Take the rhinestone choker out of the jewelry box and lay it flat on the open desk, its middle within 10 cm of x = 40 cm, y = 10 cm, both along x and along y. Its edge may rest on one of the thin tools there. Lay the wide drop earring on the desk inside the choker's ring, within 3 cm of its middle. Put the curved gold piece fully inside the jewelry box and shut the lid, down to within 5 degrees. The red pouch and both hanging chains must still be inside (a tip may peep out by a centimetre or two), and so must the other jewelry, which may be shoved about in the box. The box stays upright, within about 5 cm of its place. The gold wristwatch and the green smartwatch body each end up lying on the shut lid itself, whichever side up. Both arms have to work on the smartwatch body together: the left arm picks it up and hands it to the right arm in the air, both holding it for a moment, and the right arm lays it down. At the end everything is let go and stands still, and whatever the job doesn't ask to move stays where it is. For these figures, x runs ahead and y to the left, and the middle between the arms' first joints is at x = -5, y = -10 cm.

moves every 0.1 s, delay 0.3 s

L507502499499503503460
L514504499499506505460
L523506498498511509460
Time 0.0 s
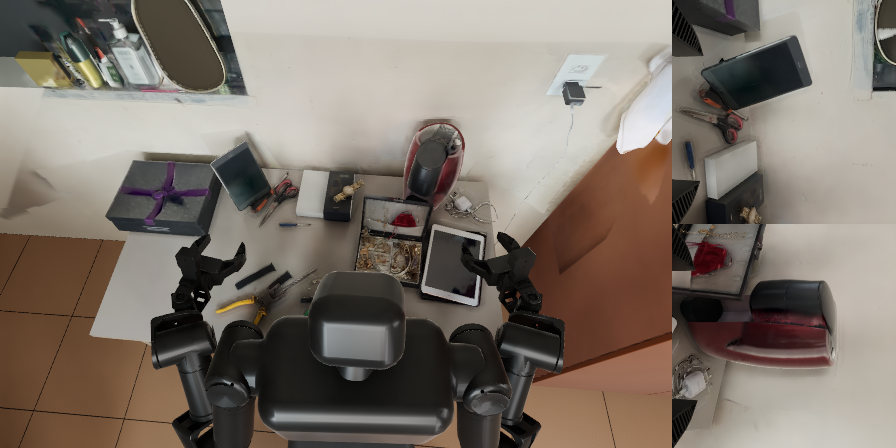C561 R584739369475527593597500526094e576762246 L417742372524529593597499475094e422761246

L529509497497514511460e461478488
L532510497496515512460e457475492
L531513496496515512469
L531511497497514512482
L533511496496515512493
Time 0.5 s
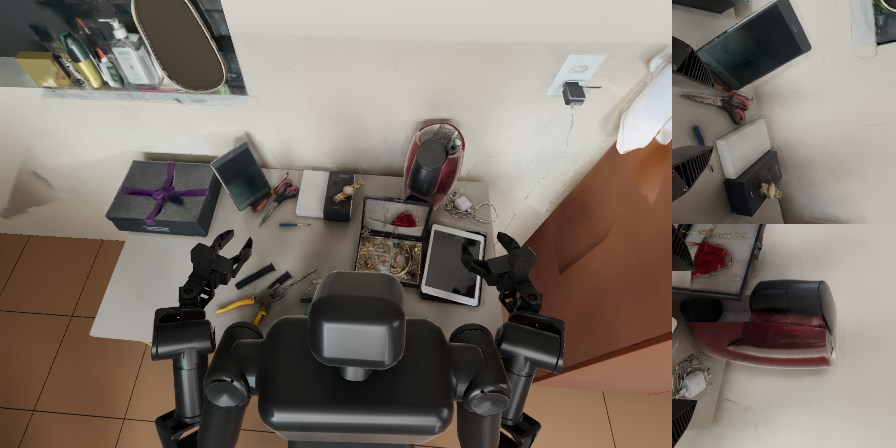C561 R584739369475527593597500526094e576762246 L428745371536537586589513457035e411755244

L533509496496515512500
L532508497497515512500
L532507498498515512500e464477531
L532508498498515512500e465475538
L531508497497515512500
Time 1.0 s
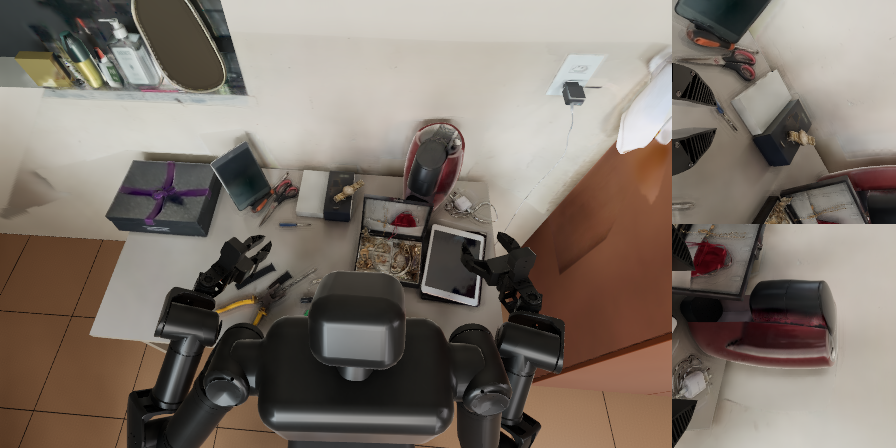C561 R584739369475527593597500526094e576762246 L444750369547551572571527435017e392745253

L531508497497515512500
L530507498498515512500
L530507499498515512500
L530507499498514512500
L529506500498514512500
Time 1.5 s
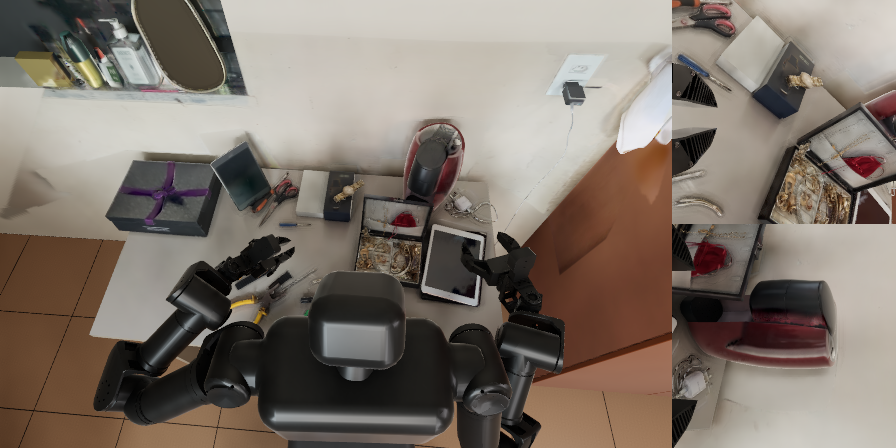C561 R584739369475527593597500526094e576762246 L460755368552565555544535417017e379733275

L530506500498515512500e510483563
L530505501498515512500e517487561
L531505500498515512500
L531505500499515512500
L531507499498515512500
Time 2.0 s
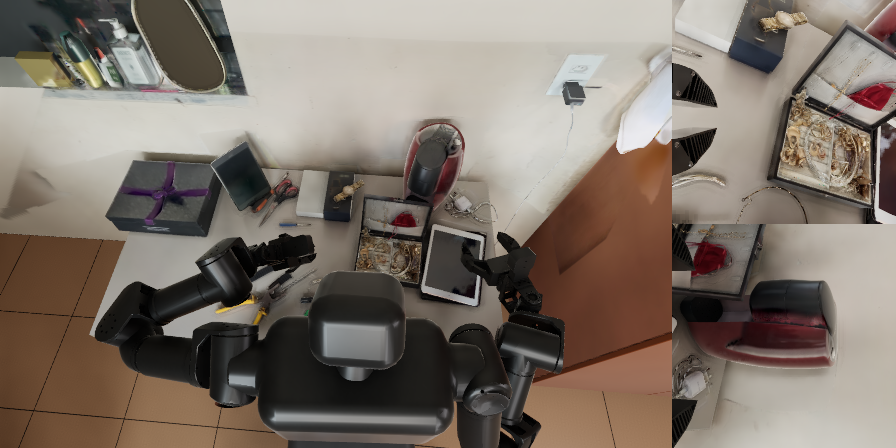C561 R584739369475527593597500526094e576762246 L475760366549579537513536407017e380723305

L530507499498514512500
L529507500498514513500
L528507500498515513500
L528507501498515512500
L528508501498514512500
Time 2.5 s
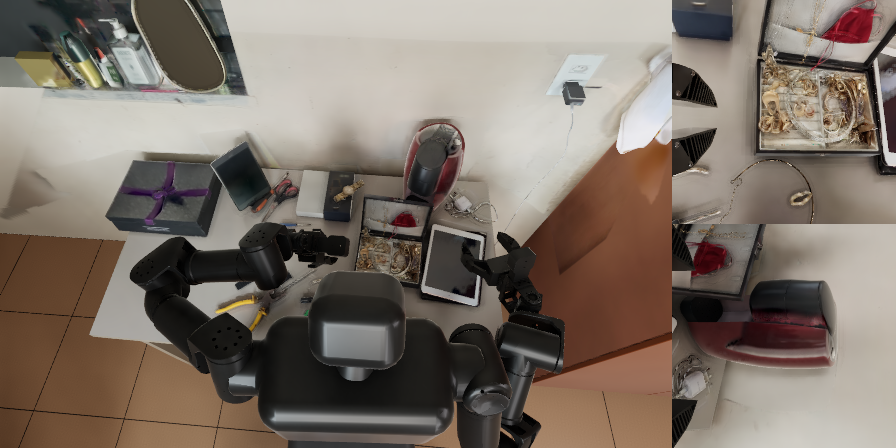C561 R584739369475527593597500526094e576762246 L491764365538590521481530407017e395715330

L528509501499514513500
L527510500499514513500
L527512500498514512500
L524512501498512511500
L515508502499507507500
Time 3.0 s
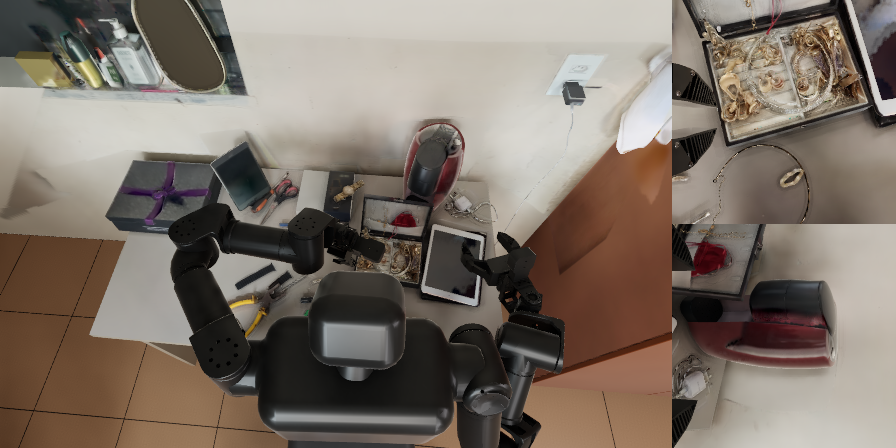C561 R584739369475527593597500526094e576762246 L506769363522597508451518415017e414704346

L512507502499506506500
L512508501499507506500
L512507500500506505500
L509506501500505504500
L507504501500504504500
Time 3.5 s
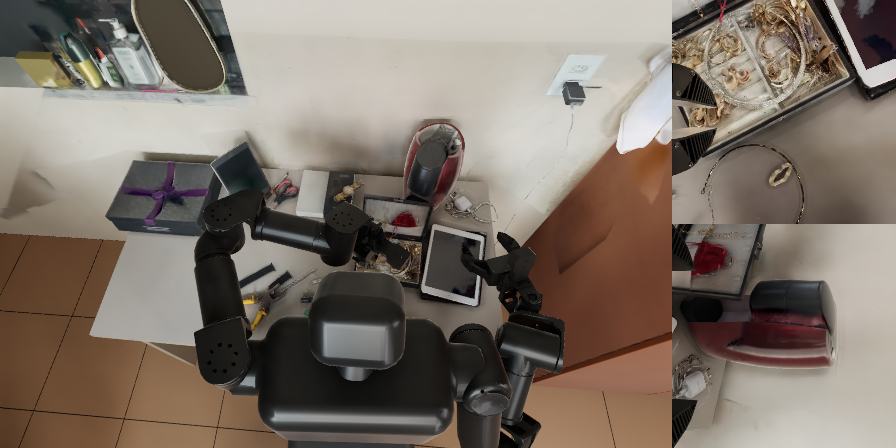C561 R584739369475527593597500526094e576762246 L516774363509600502435507424017e430698351

L505503501500503503500
L505503501500503502500
L504503501499502502500
L505503500500502503500
L505503501500502503500
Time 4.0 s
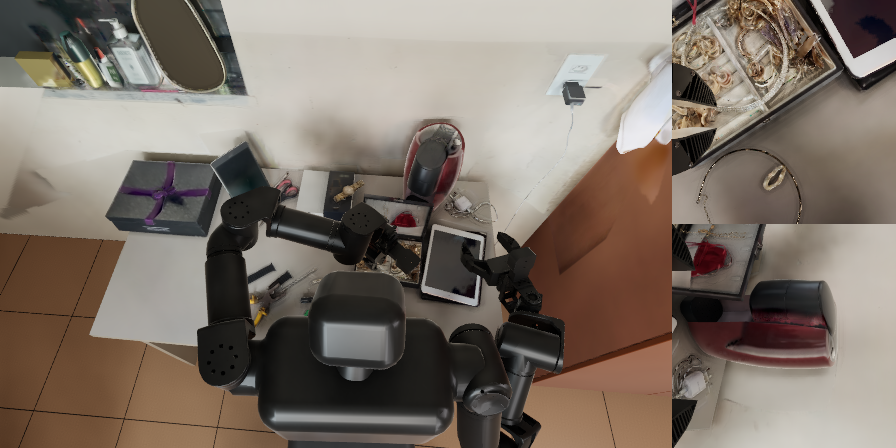C561 R584739369475527593597500526094e576762246 L519776362503600501430503429017e438696352

L504502500
L501500502
hold
hold
hold
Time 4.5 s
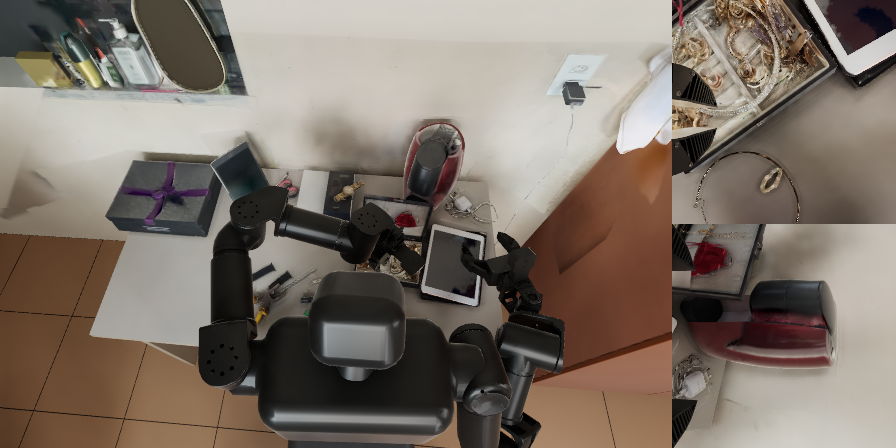C561 R584739369475527593597500526094e576762246 L521777362500600500428500430017e442697353

L500510503500501500500
L501519504
L500519501
L500515499
L500514499
L500513499
L500511499e500514499
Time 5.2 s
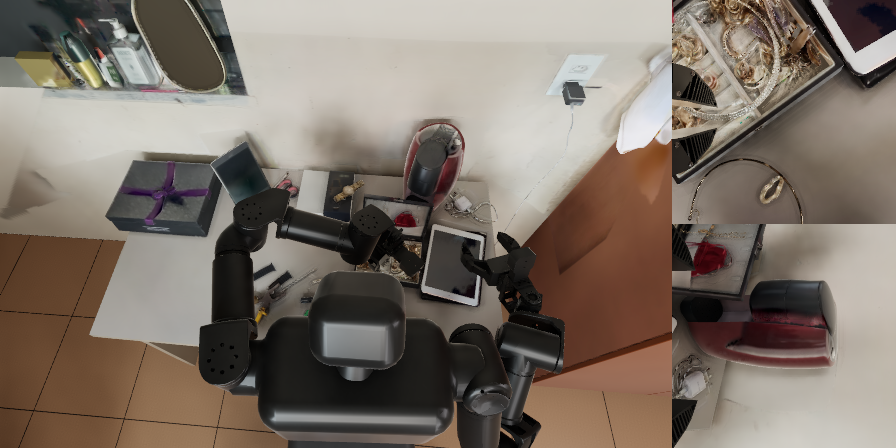C561 R584739369475527593597500526094e576762246 L521783364500600500428500431017e442700352

L501509499e499514499
L500506497
L500504500
L500505500
L500506500
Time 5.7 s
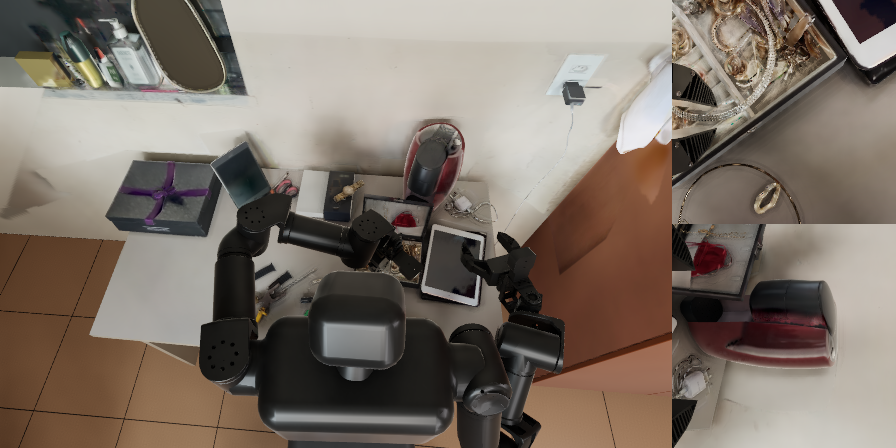C561 R584739369475527593597500526094e576762246 L522788363500600500427500431017e443704352

L500507499
L500505499
L500504499e499508499
L500504499e499508499
L499504498
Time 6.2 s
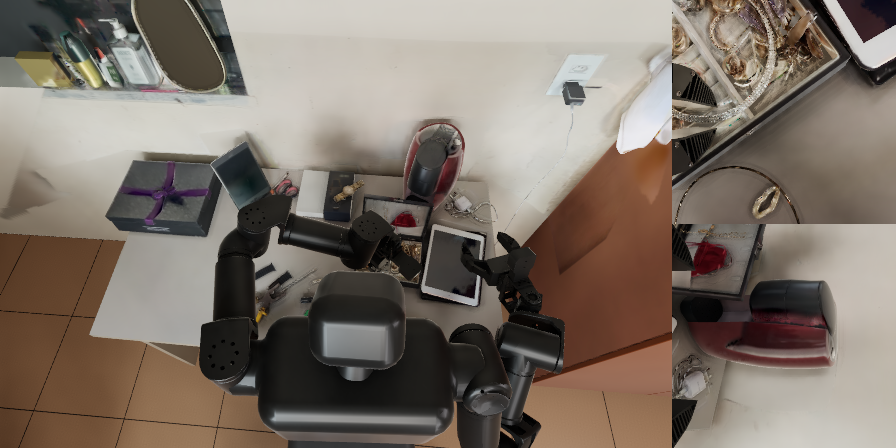C561 R584739369475527593597500526094e576762246 L522789364500600500428500431017e443705352

L498504498
L498504498
L498504498
L498504498
L498504498
L498504498
L498504498
L498504498
L498504498
L498504498
L498504498500500500494
L498504498500500500494
L499504498499500501491
L498504498499500501492
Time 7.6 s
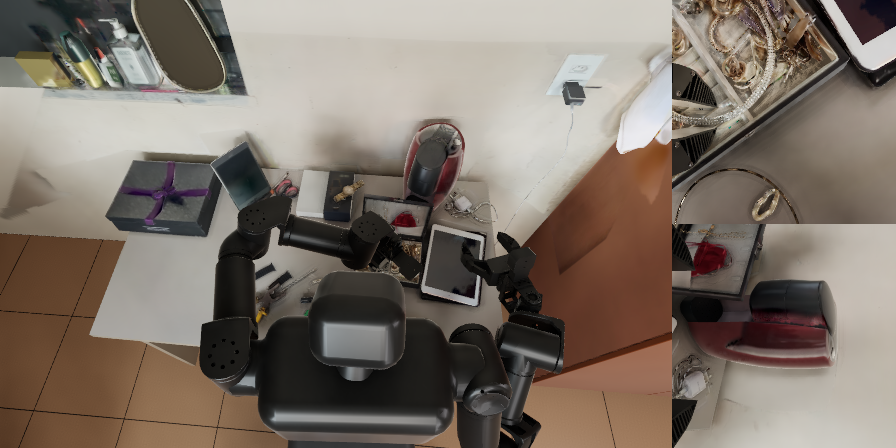C561 R584739369475527593597500526094e576762246 L522789364500600501427501431016e443706352

L499504499500500500493
L499504499500500500495
L499504499500500500495
L499504500500500500495
L499497500500500500504
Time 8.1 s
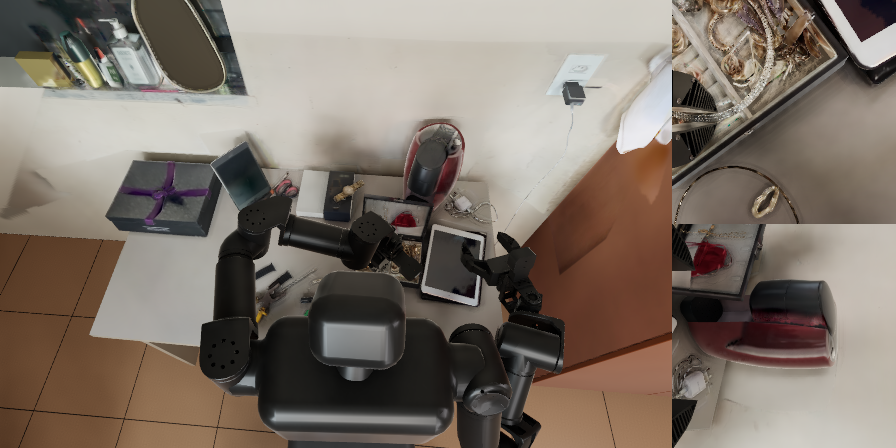C561 R584739369475527593597500526094e576762246 L522789364500600500427500431008e442706352

L499491499
L498481498
L498474497
L498473496
L498476496
L499486498e496499500
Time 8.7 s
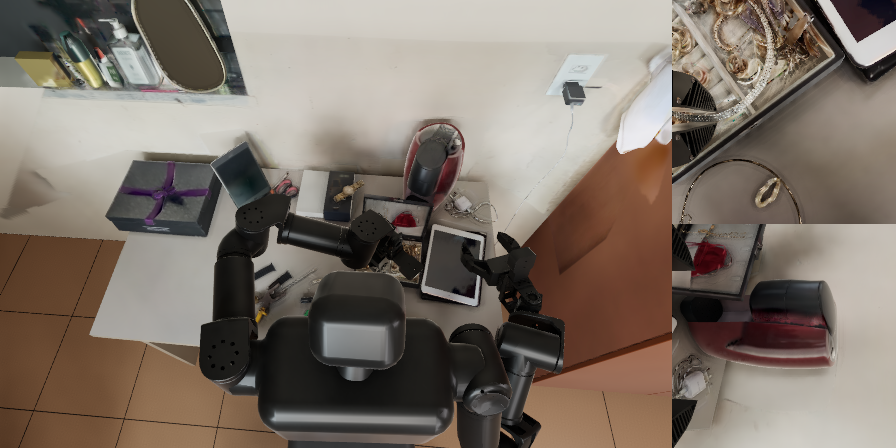C561 R584739369475527593597500526094e576762246 L521783363499600500427500431008e442704352

L500494500e497503500
L500501498
hold
hold
hold
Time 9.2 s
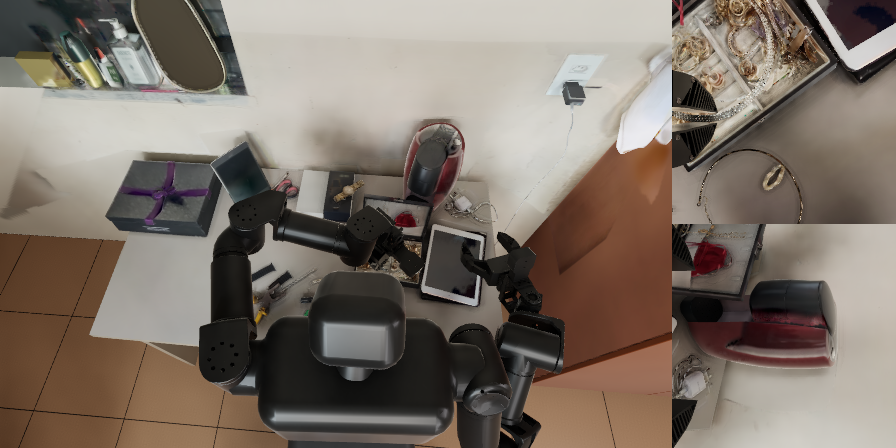C561 R584739369475527593597500526094e576762246 L521777362500600501427500432008e439701352

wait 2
L489498499
L478496499
L469495501
L465495501
L467496501
L468498504
L466499507
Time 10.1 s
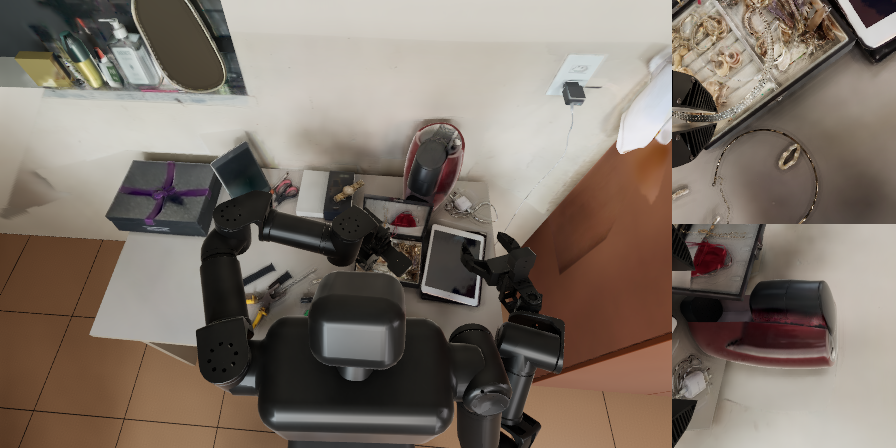C561 R584739369475527593597500526094e576762246 L509776361500600500427500431008e429700351

L465500508
L465501509
L465502509
L465502509e469503483
L466501509e470504482
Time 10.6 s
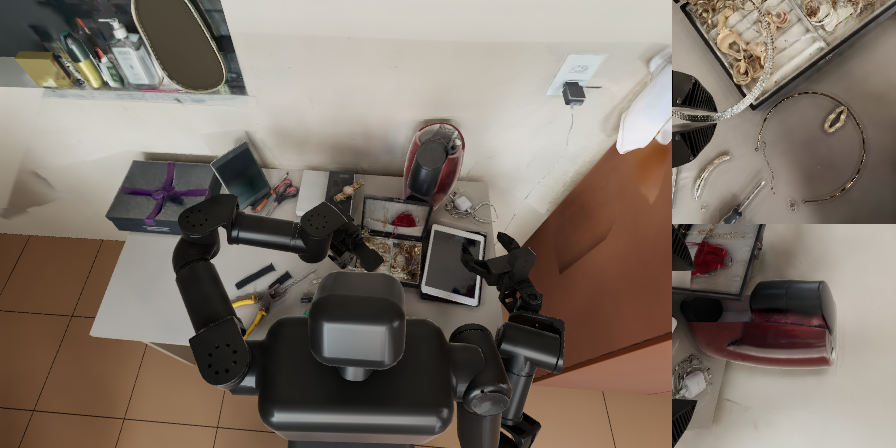C561 R584739369475527593597500526094e576762246 L492775364500600500427500432008e412698345

L466503508
L466502508
L465503509
L464502511
L465502511
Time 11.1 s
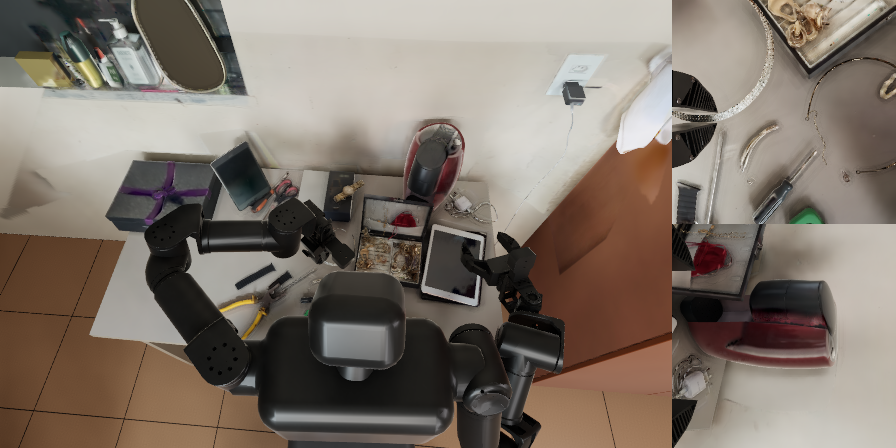C561 R584739369475527593597500526094e576762246 L474777368500600500427500432008e397698336

L466506510
L467511510
L472511507
L479516505e492510489
L484520503e495512493
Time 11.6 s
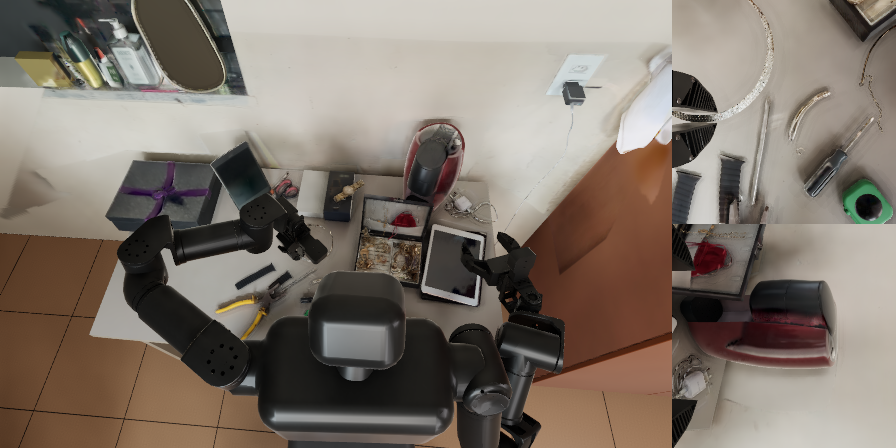C561 R584739369475527593597500526094e576762246 L457779373500600500427501432008e387699327

L487520501
L491513502
L494512501
L496511501
L497511499
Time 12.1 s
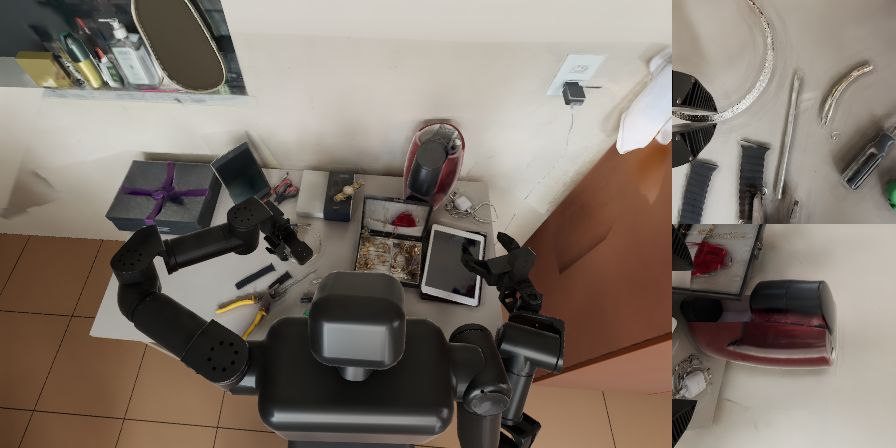C561 R584739369475527593597500526094e576762246 L449787374500600500427500432008e384702323

L498509500
L498507500
L499506500
L500507500
L500507500
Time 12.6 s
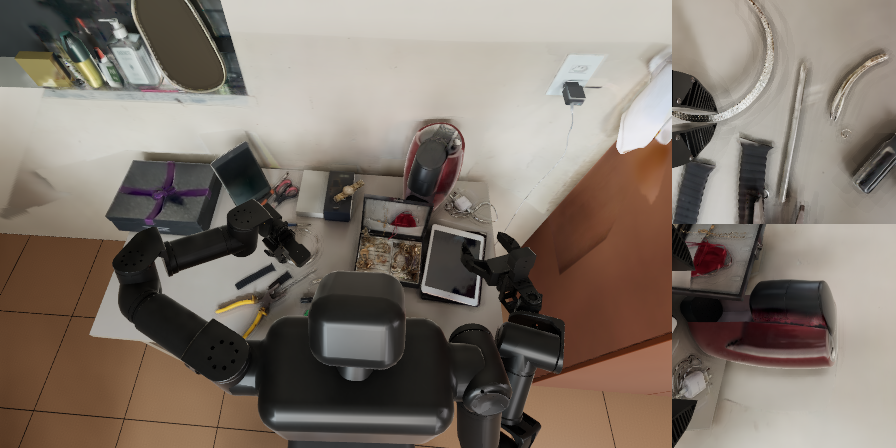C561 R584739369475527593597500526094e576762246 L448791375500600500427500431008e384703323

L500507499
L500504499
L500502500
hold
hold
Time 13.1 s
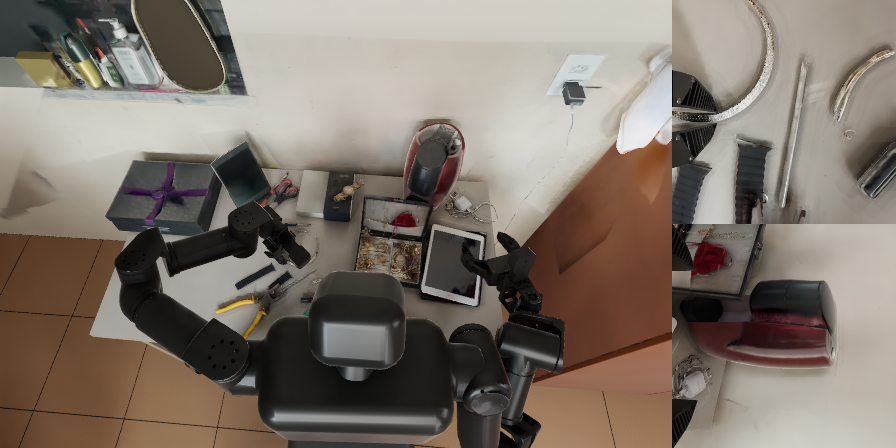C561 R584739369475527593597500526094e576762246 L448794374500600500427500431008e384704323

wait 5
L500500500500500500514
L500500500500500500510
L500500499500500500507
hold
hold
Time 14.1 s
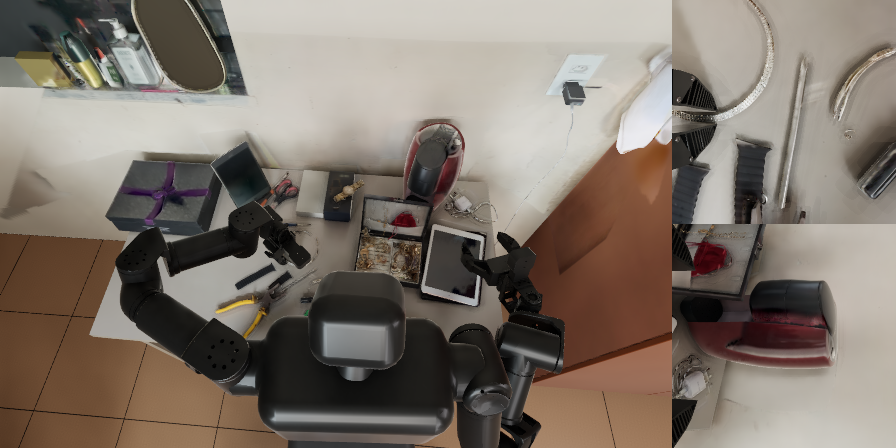C561 R584739369475527593597500526094e576762246 L448794375500600500427500431016e384704323

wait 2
L500487500
L500475500
L504468502501506500500
L507469500501511500500
L509481497500516499500
L509493497500518499500
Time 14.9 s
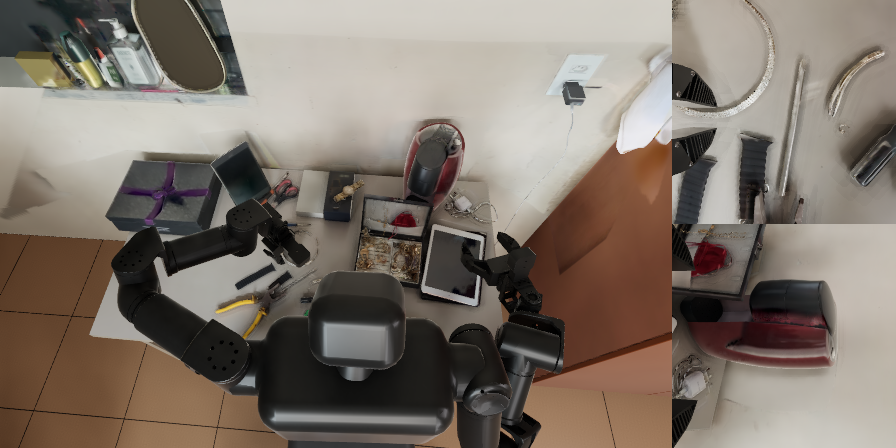C561 R584739369475527593597500526094e576762246 L448787374499600500425499434017e383702323

L508499497501518500500
L509500496501519500500
L510500496500519500500e506505507
L510499497500519500500e507506508
L510500495500519500500
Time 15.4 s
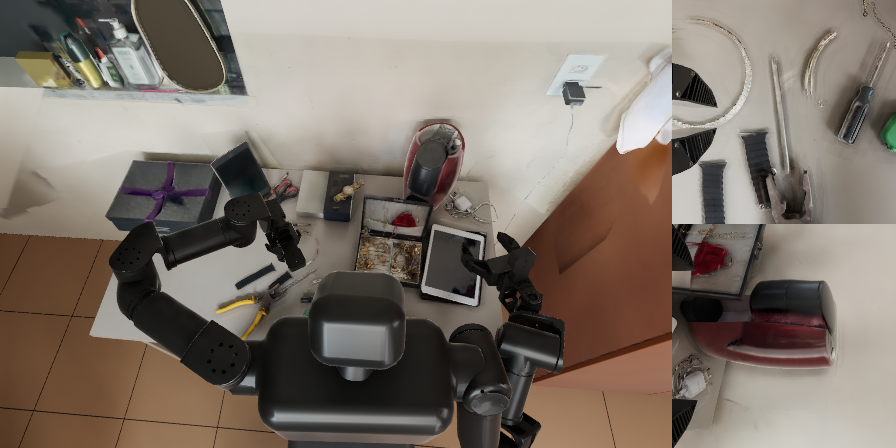C561 R584739369475527593597500526094e576762246 L453782371500600500408500462017e385700325

L510500495500519500500
L510500496500519500500
L509500497500518500500
L509500497500518500500
L510500496500519500500
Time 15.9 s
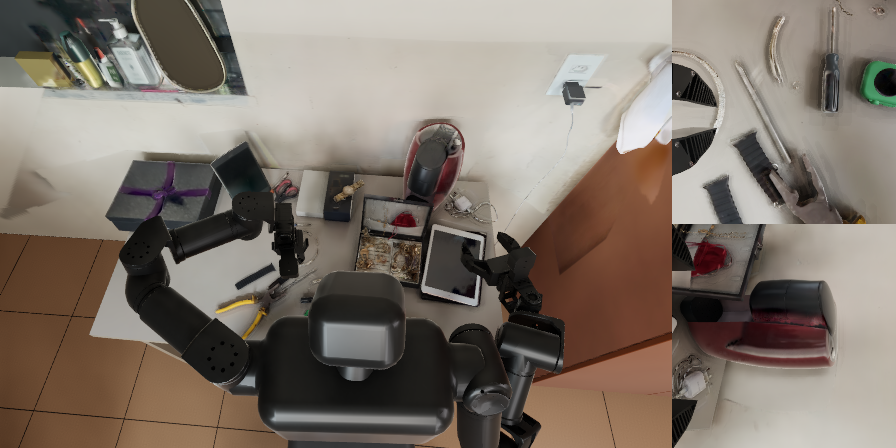C561 R584739369475527593597500526094e576762246 L458782368500600500400500497017e389701329

L510499496500519500500
L509499497500519500500
L509500497501519500500e512505510
L510499497501519500500e513506509
L511500494500519500500
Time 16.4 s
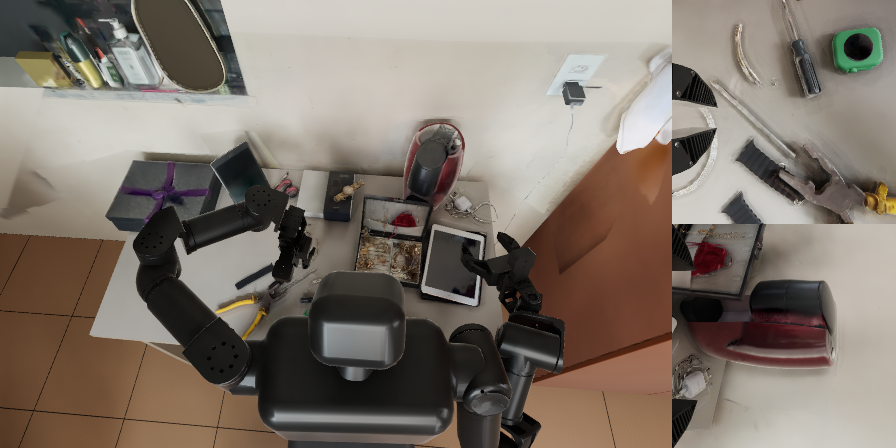C561 R584739369475527593597500526094e576762246 L463783365500600499405500531017e395700335

L511500495500519500500
L511500495500519499500
L511500496500519499500
L511500495499519500500
L511500495499518500500
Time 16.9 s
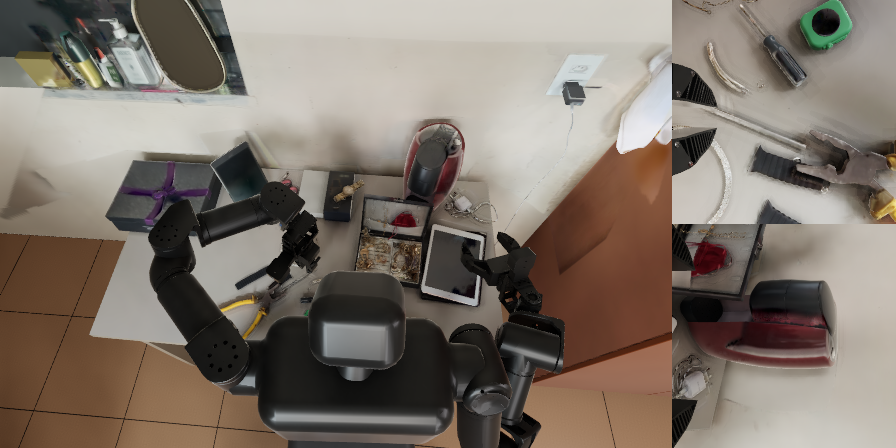C561 R584739369475527593597500526094e576762246 L467783363500600500422500563017e402702340

L511500495500518500500
L511500495500519500500
L512500494500519499500
L511500495500517499500
L508500495500511499500e509496504
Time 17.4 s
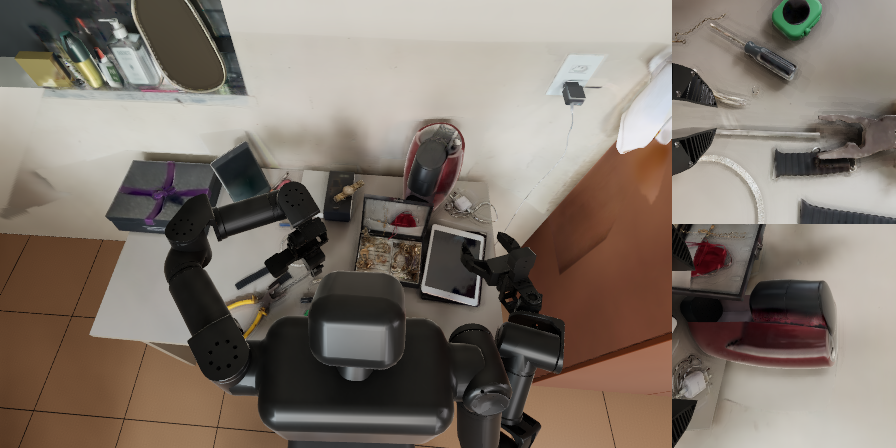C561 R584739369475527593597500526094e576762246 L472783360499600500449500586017e409703344

L507500496499509500500e507493504
L505498499501510501500
L507498498500510500500
L506499496499509499500
L505498498501509500500
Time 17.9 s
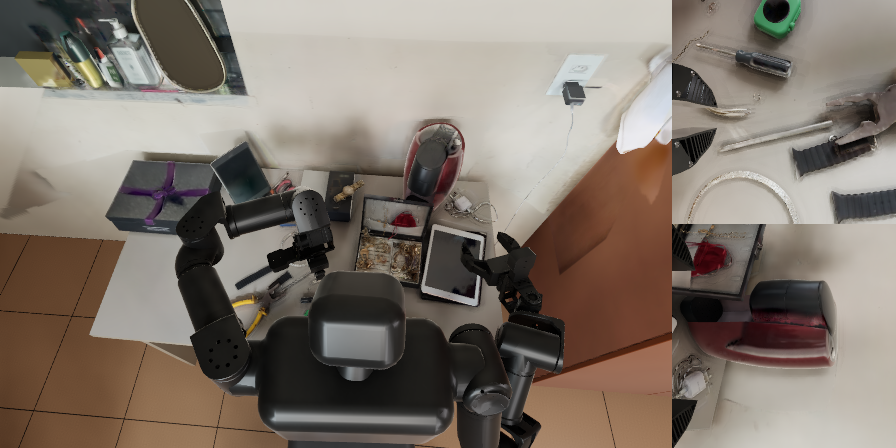C561 R584739369475527593597500526094e576762246 L476783358499600500469500595017e415704347

L504499498501509500500
L503499498500506500500
hold
hold
hold
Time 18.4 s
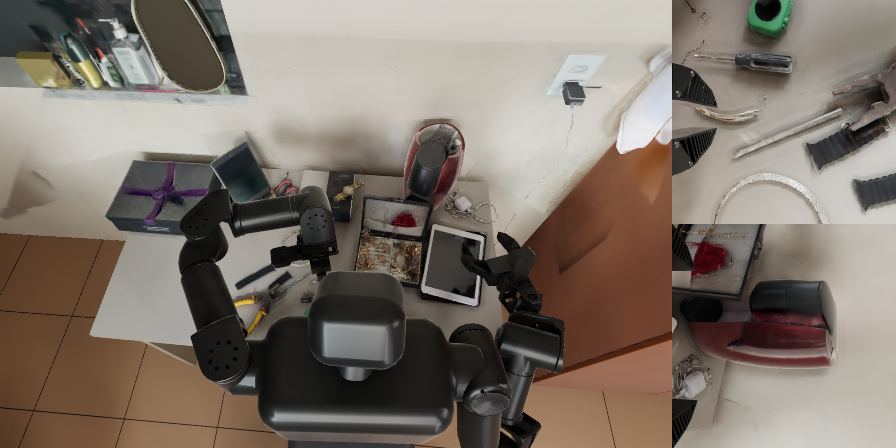C561 R584739369475527593597500526094e576762246 L478783357500600499483501599017e417702348

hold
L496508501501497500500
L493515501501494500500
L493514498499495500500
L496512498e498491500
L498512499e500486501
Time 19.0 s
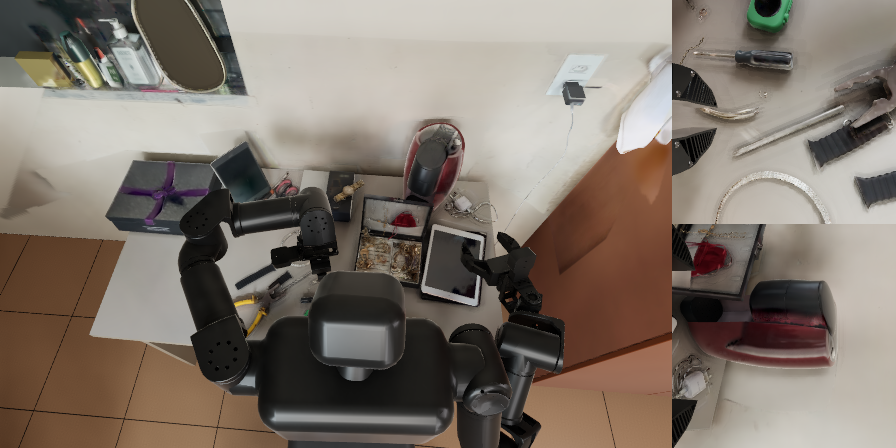C561 R584739369475527593597500526094e576762246 L477786358500600501480499598017e417701348

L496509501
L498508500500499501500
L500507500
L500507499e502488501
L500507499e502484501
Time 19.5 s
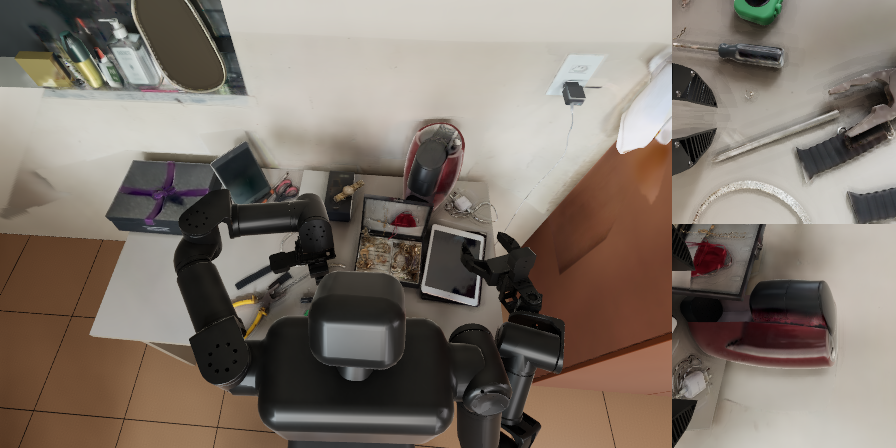C561 R584739369475527593597500526094e576762246 L476791357500600501478499597017e416699347

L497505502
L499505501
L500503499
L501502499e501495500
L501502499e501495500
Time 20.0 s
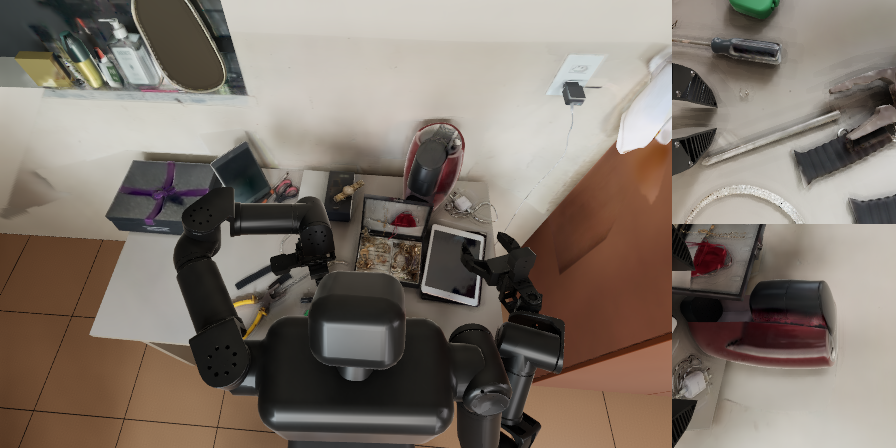C561 R584739369475527593597500526094e576762246 L476794357500600500477500597017e417696348

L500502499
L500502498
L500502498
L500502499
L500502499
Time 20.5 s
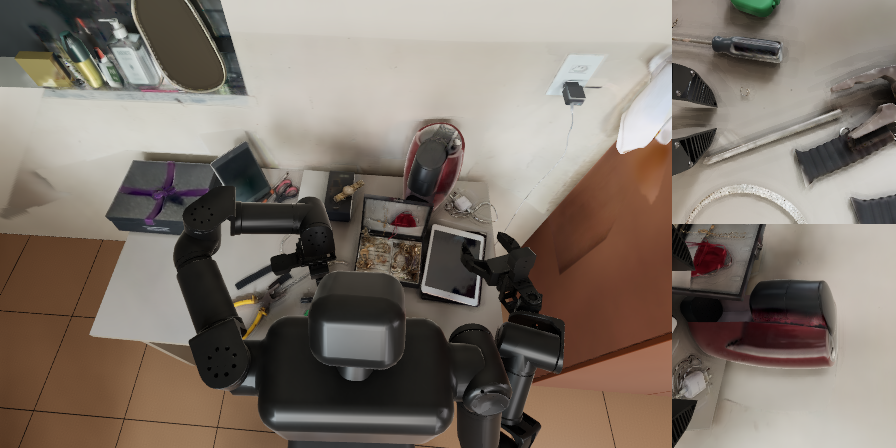C561 R584739369475527593597500526094e576762246 L476794357500600500477500597017e417693348

L500502498
L500502498
L500502499
L500502499
L500502498
L500491498
L500480499
L505470508501499500500
L511467515501497499500e510469501
L517480521501496499500e519475503
L516494523501496500500
L514501518501497500500
L512501515501498500500
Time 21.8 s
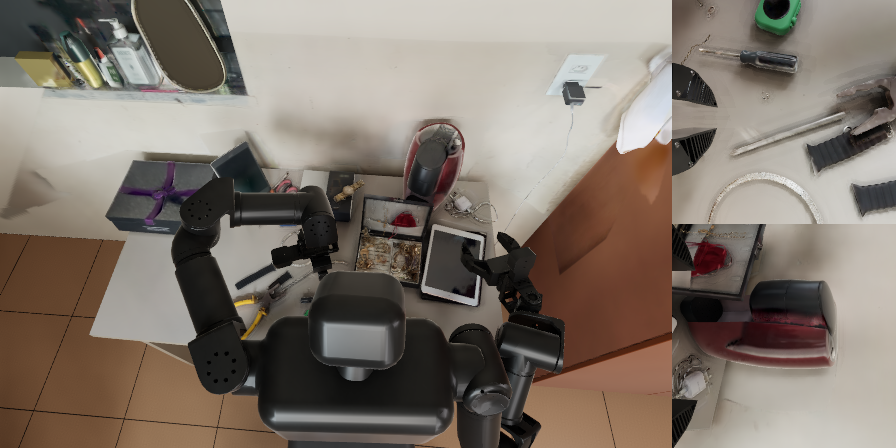C561 R584739369475527593597500526094e576762246 L480782361500600500474500597017e420686348

L510502510500498500500e515493502
L508501508e513492501
L504500509500498500500
L504500508
L505500506
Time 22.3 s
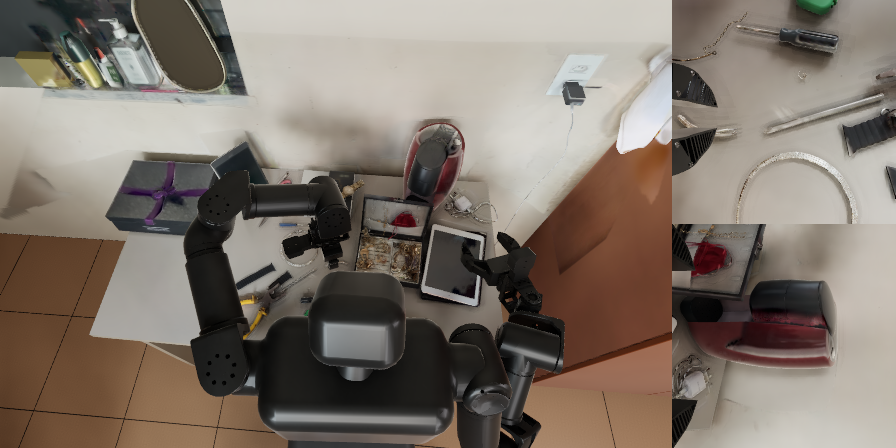C561 R584739369475527593597500526094e576762246 L486783367500600500471500596017e428683350

L505501504
L504501504500499500500
L504501504e508496500
L504501503e507495500
L501500503
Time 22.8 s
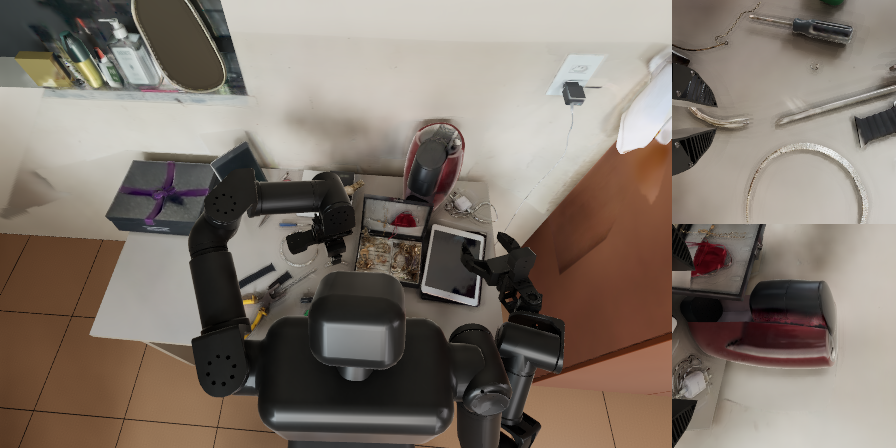C561 R584739369475527593597500526094e576762246 L488783371500600501469499595017e431682350

hold
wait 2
L498509502
L497516503
L496516500
L498513500
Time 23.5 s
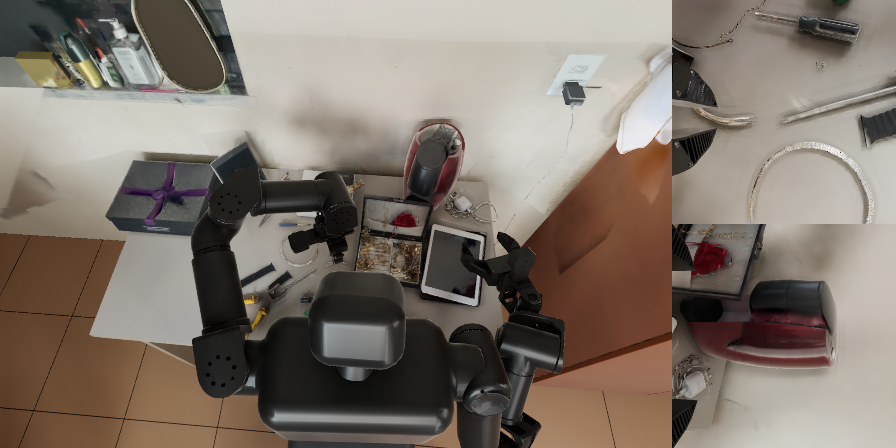C561 R584739369475527593597500526094e576762246 L489784372500600501469499595017e433682351

L499512500
L499512499
L499510498
L500507498
L500507499
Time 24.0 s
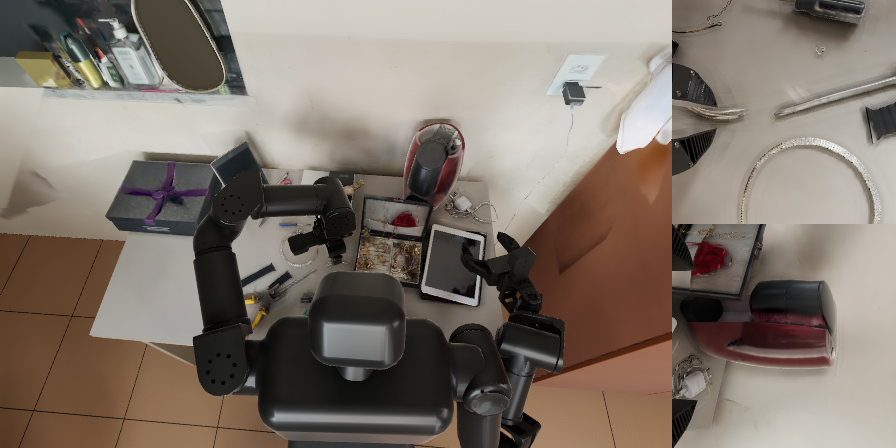C561 R584739369475527593597500526094e576762246 L487790373500600501469499595017e433685351

L500507499
L500508498
L500507499
L500504499
L500502499
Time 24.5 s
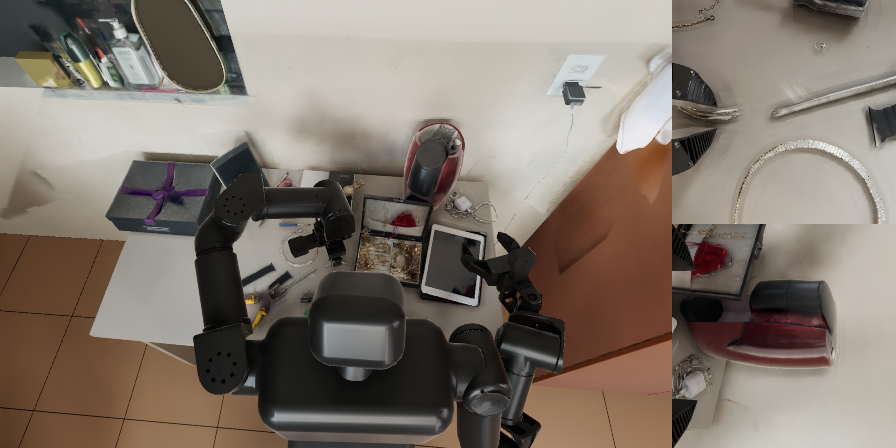C561 R584739369475527593597500526094e576762246 L487793373500600501469500595017e433687351

L500502499
L501502499
L500502499
L500502499
L500502499
L500502499
L500502499
L500502499
L500502499
L500502499
L500502499
L500502499499501500494
L500502499499501500494
L500502498500500500491
L501502497500500500492
L501502496499500500493
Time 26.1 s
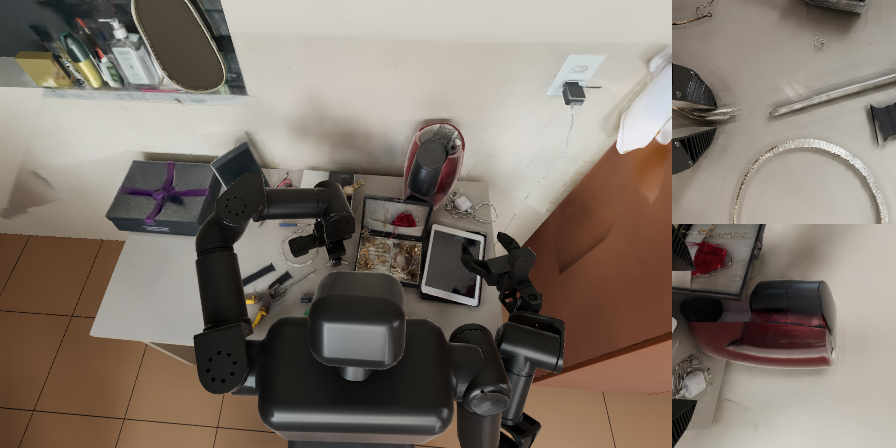C561 R584739369475527593597500526094e576762246 L487794373500600500470500595014e433688352

L501502495498500500495
L501502495498500500495
L501502495499500500495
L500502496499500500495
L500496496499500500504
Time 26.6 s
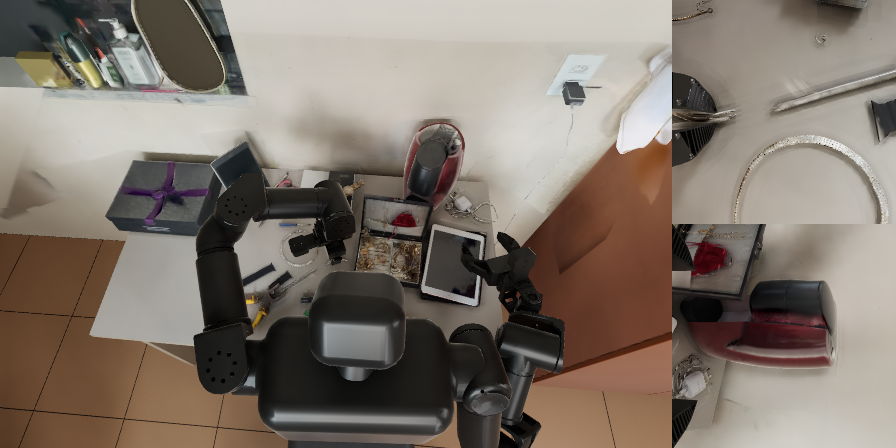C561 R584739369475527593597500526094e576762246 L487794374500600501469499595006e433687352

L500489496
L502478498
L505470502
L506470503
L506473503
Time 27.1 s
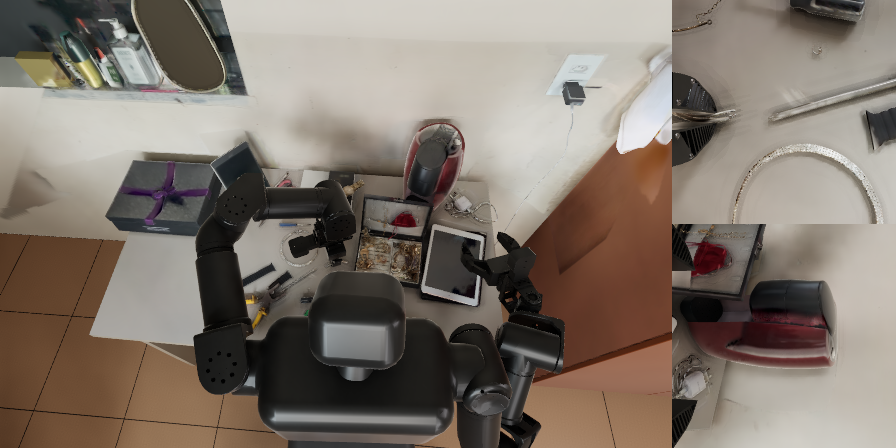C561 R584739369475527593597500526094e576762246 L487791371500600499469501595006e434686351

L504483502
L502492503
L500497502
L500497502
L500497502
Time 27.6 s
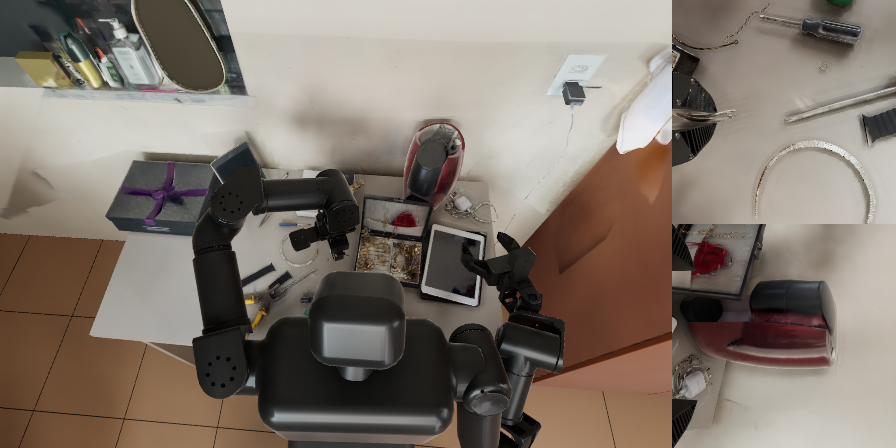C561 R584739369475527593597500526094e576762246 L489781372500600500469500595006e434680350

L500497502
L501498502
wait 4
L502500499500496500500
L505500499500492500500
L508500499500486500500
L509499499500482500500
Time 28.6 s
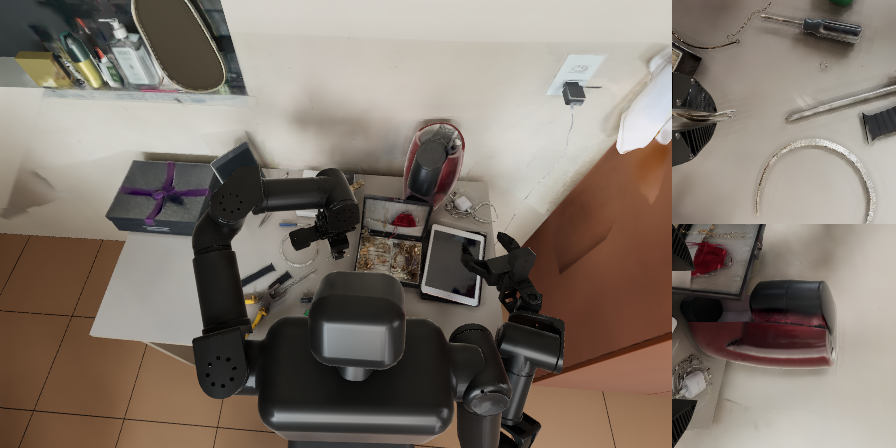C561 R584739369475527593597500526094e576762246 L490781372500600500467500594006e435679350

L509500499500481500500
L508500499500481501500
L508500499500481501500
L508500500500481500500e495508501
L508500499500481500500e492511502
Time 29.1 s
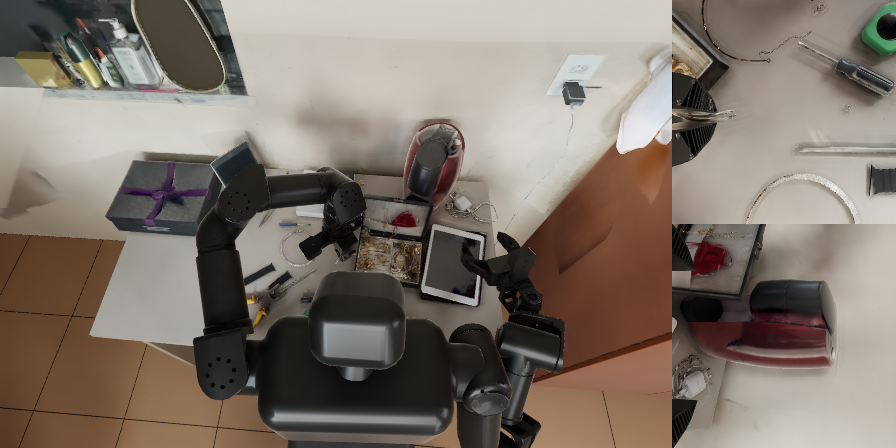C561 R584739369475527593597500526094e576762246 L495780370500600499440501580006e437679351

L511502496499480499500
L511501495499481500500
L508501496500481501500
L508500497500481500500e490511501
L508500496499481500500e488515502
